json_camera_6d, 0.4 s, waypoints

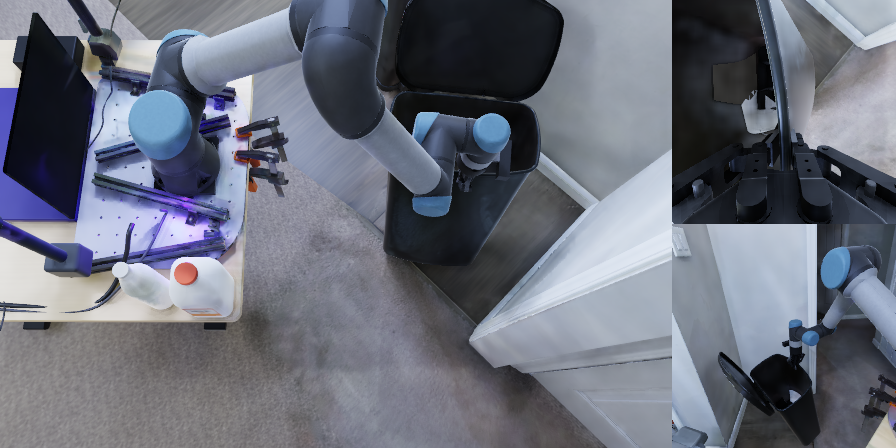R 322 -122 1425, 0 24 97, -13 96 -23, 9. Camera 1929, 1 -29 -96
{"arm": {"position": [0.322, -0.122, 1.425], "rotation": [0.991, 0.131, -0.033, -0.135, 0.963, -0.234], "gripper": 0.009}}

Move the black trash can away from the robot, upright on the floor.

{"arm": {"position": [0.322, -0.114, 1.430], "rotation": [0.991, 0.130, -0.036, -0.135, 0.963, -0.234], "gripper": 0.000}}
